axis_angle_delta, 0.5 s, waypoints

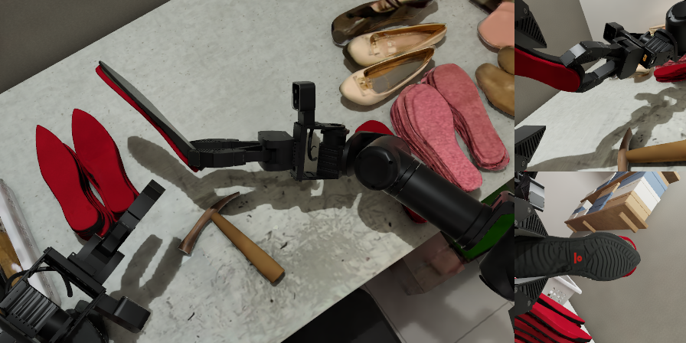R 499 -21 185, 40 90 17, 58 -10 -81, 47. L 464 69 200, 49 -80 -35, 10 45 -88, 92. Camera 211 13 958, 25 -14 -96, -49 -87 0

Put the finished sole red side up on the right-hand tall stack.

right position: -0.2 4.4 4.5; rotation: 0.86 0.42 -0.30 22.5; gripper: 0.3
left position: 2.2 2.3 4.6; rotation: -0.58 -0.76 0.30 16.3; gripper: 9.2
